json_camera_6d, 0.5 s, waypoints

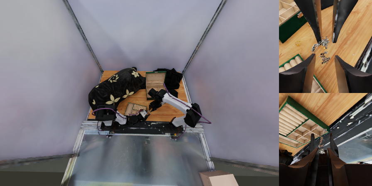R 109 163 848, -12 59 80, 56 70 -43, 18. L 85 195 874, 82 -43 38, 56 71 -42, 37. Camera 949, -2 -51 -86
{"right": {"position": [0.109, 0.163, 0.848], "rotation": [0.816, -0.396, 0.421, 0.564, 0.703, -0.433], "gripper": 0.018}, "left": {"position": [0.085, 0.195, 0.874], "rotation": [0.090, -0.553, -0.828, 0.565, 0.713, -0.415], "gripper": 0.037}}

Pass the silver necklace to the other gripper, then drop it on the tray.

{"right": {"position": [0.109, 0.164, 0.849], "rotation": [0.814, -0.399, 0.422, 0.568, 0.700, -0.434], "gripper": 0.015}, "left": {"position": [0.086, 0.195, 0.874], "rotation": [0.091, -0.552, -0.829, 0.565, 0.714, -0.413], "gripper": 0.000}}
